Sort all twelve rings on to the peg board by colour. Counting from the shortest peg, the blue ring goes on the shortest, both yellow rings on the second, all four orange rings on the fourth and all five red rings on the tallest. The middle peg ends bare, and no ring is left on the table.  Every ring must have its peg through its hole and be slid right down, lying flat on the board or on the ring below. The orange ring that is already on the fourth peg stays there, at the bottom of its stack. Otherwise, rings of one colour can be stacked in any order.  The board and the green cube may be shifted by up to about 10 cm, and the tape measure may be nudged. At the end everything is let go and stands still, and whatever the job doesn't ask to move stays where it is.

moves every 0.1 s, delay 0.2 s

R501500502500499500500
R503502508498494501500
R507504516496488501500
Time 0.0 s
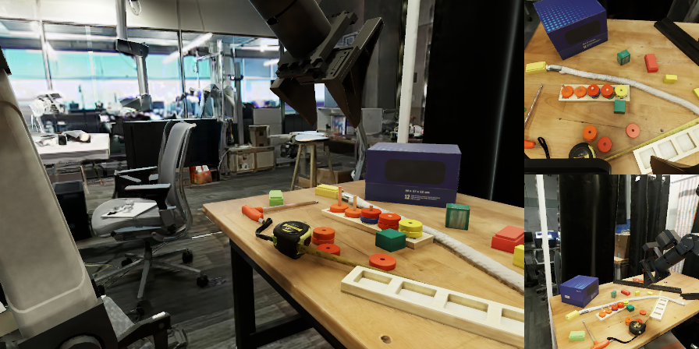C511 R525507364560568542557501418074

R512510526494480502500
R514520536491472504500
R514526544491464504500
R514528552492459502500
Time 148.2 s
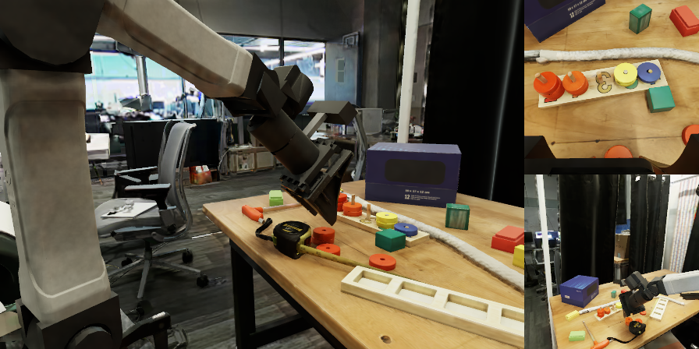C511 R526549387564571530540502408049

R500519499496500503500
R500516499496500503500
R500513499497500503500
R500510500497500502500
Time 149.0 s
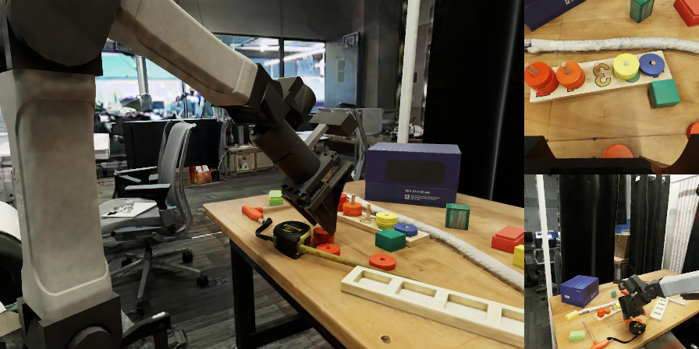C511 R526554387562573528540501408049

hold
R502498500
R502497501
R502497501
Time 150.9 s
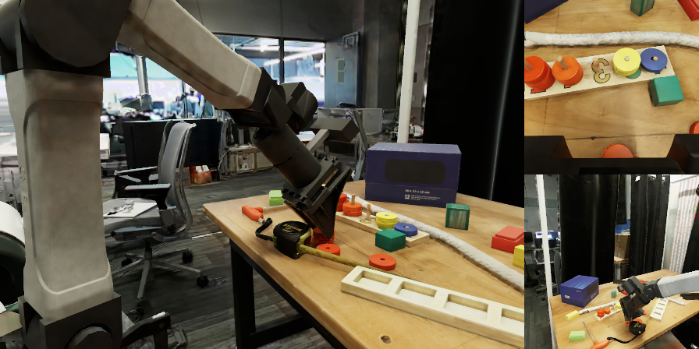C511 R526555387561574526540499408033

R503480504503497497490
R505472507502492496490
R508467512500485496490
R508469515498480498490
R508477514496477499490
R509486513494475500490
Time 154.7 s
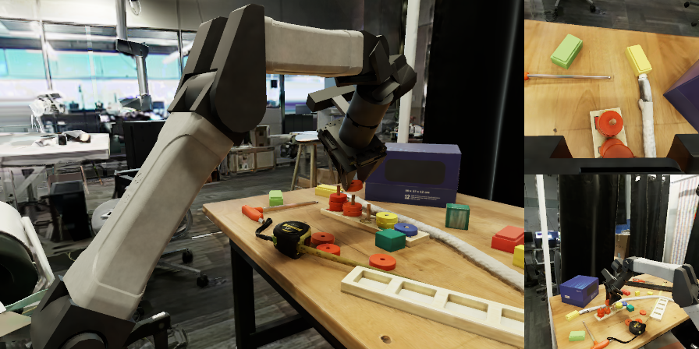C511 R544541411489572569590478537033

hold
hold
hold
R499499502501500500490
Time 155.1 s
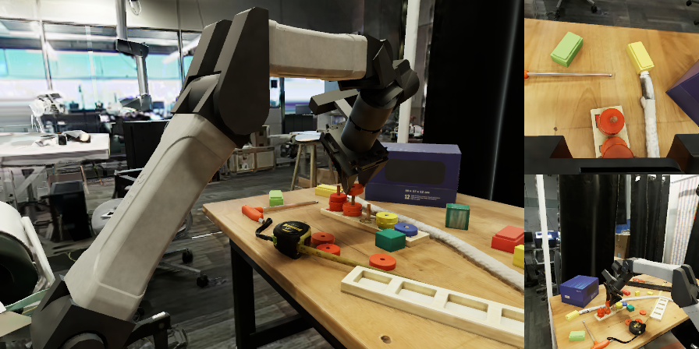C511 R544542411488572569590479537033

R498500504502499501490
R498501504
R499504503
R499506503500500501490
R499508502
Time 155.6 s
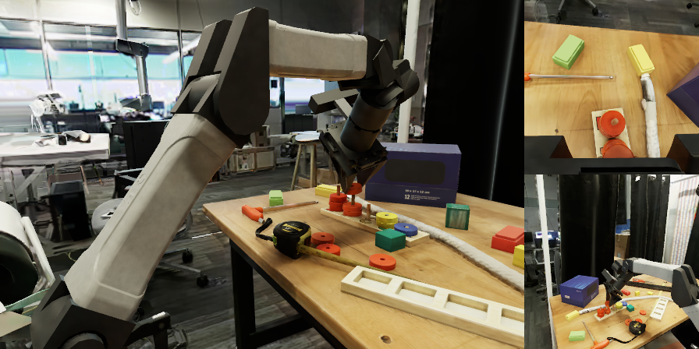C511 R543542412487570570590479538033

R499510501499500502490
R499511501498500503490
R499510501
R499507501
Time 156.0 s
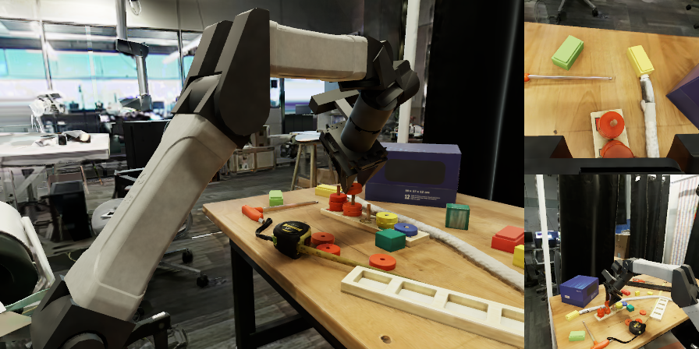C511 R544543412487570570590480538033

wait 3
R499500502501500500490
R500500503
R500500503
R500500502
R501500503501500499490
R502500503
R502501503
R500503501
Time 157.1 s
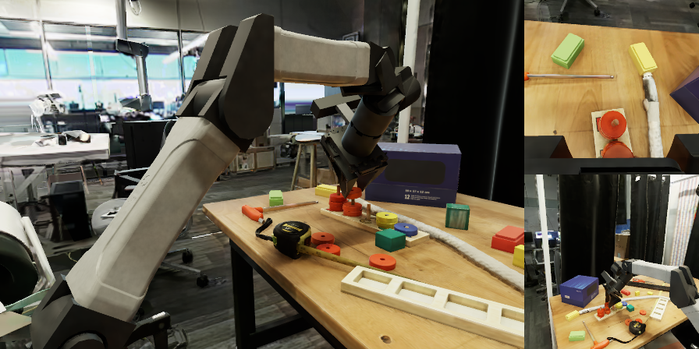C511 R544544413486570570590480538033

R500503501
R499505501
R498505500
R497505499
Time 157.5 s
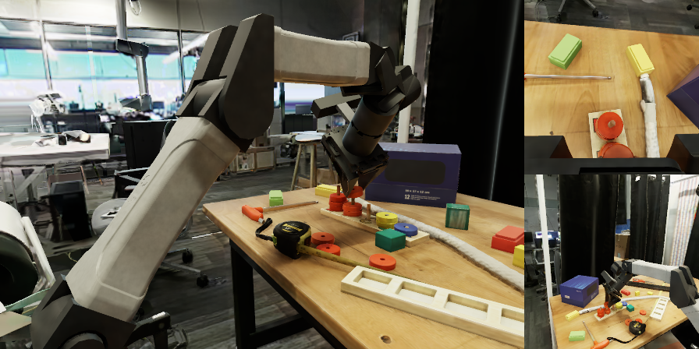C511 R544544413487570570590479538033

R497506499
R497506499
R496505499
R497505498
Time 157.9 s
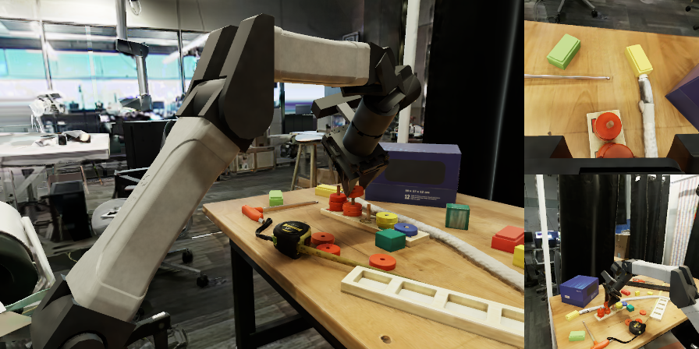C511 R545544413487570571590479538033

R497505497
R498505497498501502490
R498505497497501502490
R499504497497501501490
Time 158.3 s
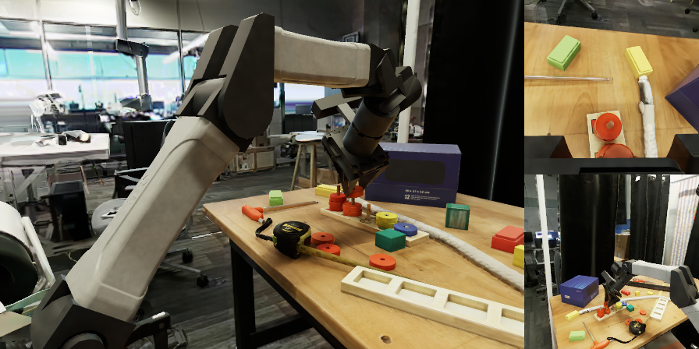C511 R545544414486569571590479538033

R500504497
R501504497
R501503497
R500503498
R500503498
R501503498
R501503498
R501502498
R501503499
R501502499
R501502499
R501502499
R500501499499500501490
R498499499
R500498500
R501498501501500500490
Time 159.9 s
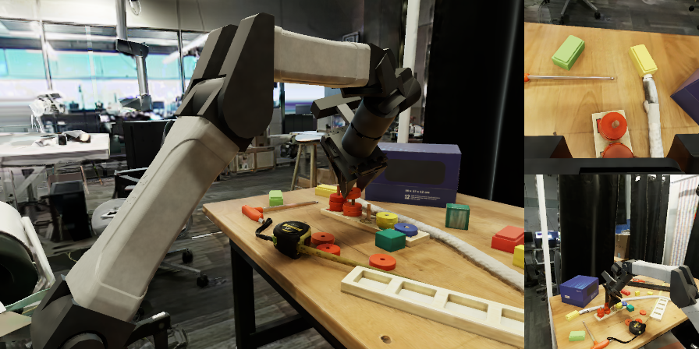C511 R543545413484569570591482538033

R501498501
R501498502
R502498502
R502498502
R503498502501500499490
R504498503
R503500502
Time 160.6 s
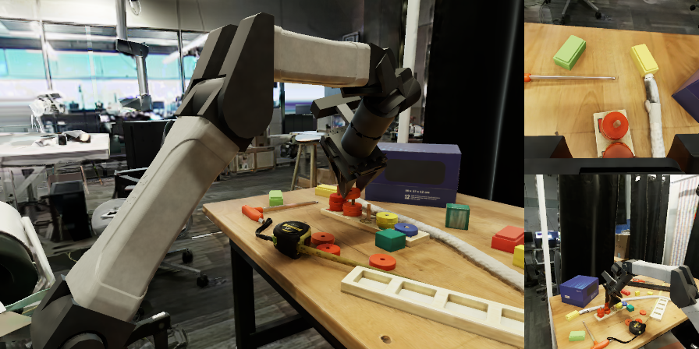C511 R543545412484570570591482538033

R503501503
R503501503
R502502502
R503502502
R502502502
R502503502
R502503502
R502503502
R501503502
R500503501
R500503500
